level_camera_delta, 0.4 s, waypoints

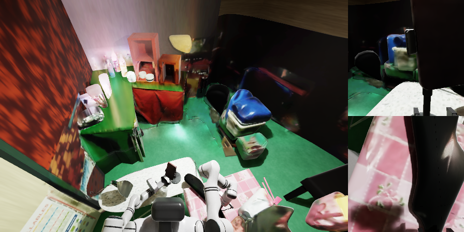R 315 1207 250, -3 100 -6, 78 6 63, 41. L -57 1228 476, 72 28 64, 66 5 -75, 49. Camera 1335, -1 71 71, 100 1 0

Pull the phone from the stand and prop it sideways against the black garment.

R429446547531502543501 L533510527499500499499
